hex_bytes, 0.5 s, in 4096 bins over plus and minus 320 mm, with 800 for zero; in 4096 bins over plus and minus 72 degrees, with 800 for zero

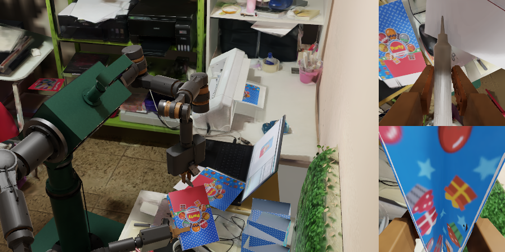R -13 1146 1043, 95 -1 31, 15 -86 -48, 23. L -11 1092 1235, 0 100 0, -75 0 -66, 15. Base. Camera 1283, 0 58 82, 100 0 0

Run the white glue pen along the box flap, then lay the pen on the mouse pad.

8067FB7FB801804801FFF80D806815800800800FFF800800800
